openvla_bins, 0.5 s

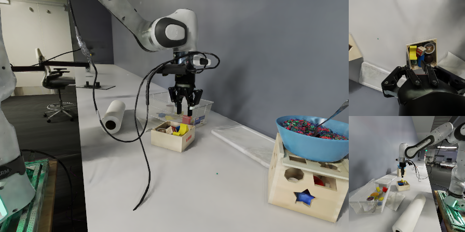R 39 -14 749, 0 97 25, -79 -16 59, 44. Camera 362, 4 -95 -32

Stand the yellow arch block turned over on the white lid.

128 154 134 128 128 128 130
